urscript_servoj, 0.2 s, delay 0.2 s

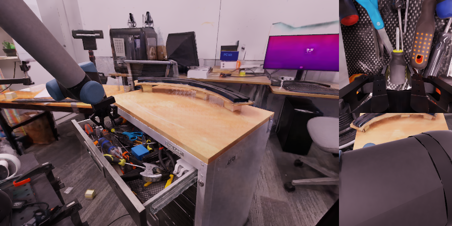R joints -163 -70 129 -159 -93 106, 430 259 -88, 18 0 -98, -98 -2 -18, 33. Camera 203 -488 296, 58 71 -41, 77 -64 -1
servoj([-2.8428, -1.2212, 2.2527, -2.7699, -1.6235, 1.8448])
rq_move(157)

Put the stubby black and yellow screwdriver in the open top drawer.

servoj([-2.8363, -1.3223, 2.2612, -2.6877, -1.6277, 1.8507])
rq_move(135)
